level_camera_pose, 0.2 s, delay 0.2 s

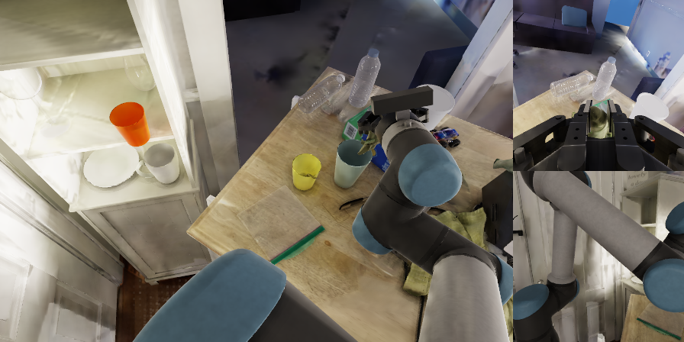R 265 499 500, 11 43 90, 97 -26 1, 18. Camera 793, -1 82 57, 100 1 0
R566625375511543590597474501018

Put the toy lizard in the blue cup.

R558626374511535593596474499000
